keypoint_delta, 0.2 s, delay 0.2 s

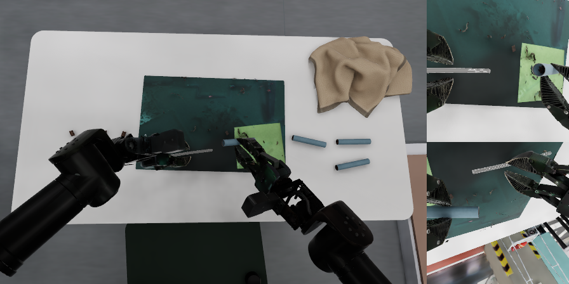R 113 766 132, -52 48 71, 23 -72 65, 17. L -36 828 112, 56 82 9, 15 0 -99, 21. Camera 850, 5 98 17, 100 -5 0

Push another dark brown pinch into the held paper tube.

R500500500502495505499505496 L431479462513487558484483558
